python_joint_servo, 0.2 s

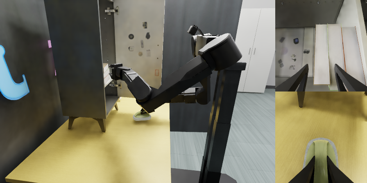R joints 9 6 -10 -87 -1 27 23, 380 -230 82, 78 23 -58, 29 -96 1, 20. L joints 53 -5 -63 77 -42 -10 -22, 586 -141 430, 79 -61 1, 1 0 -100, 49. Camera 242 985 698, 13 -93 -34, -99 -14 0
right.servo_j([0.163, 0.104, -0.177, -1.522, -0.023, 0.467, 0.396])
right.gripper.move(0.020)
left.servo_j([0.931, -0.086, -1.095, 1.345, -0.734, -0.180, -0.378])
left.gripper.move(0.049)

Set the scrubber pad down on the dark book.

right.servo_j([0.163, 0.101, -0.179, -1.530, -0.032, 0.469, 0.405])
right.gripper.move(0.010)
left.servo_j([0.931, -0.093, -1.096, 1.357, -0.729, -0.190, -0.378])
left.gripper.move(0.050)
